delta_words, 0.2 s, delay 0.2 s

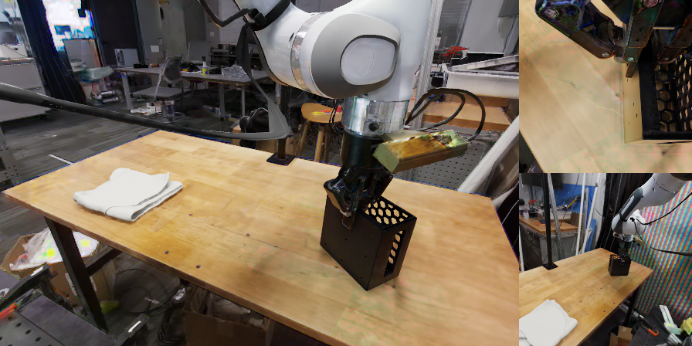R 168 299 412, -1 100 -1, 90 1 44, 13. Camera 408, 1 45 89, 100 -2 0

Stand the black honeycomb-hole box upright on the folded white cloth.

R left 56 up 74 away 25 tipaway 0 close 12
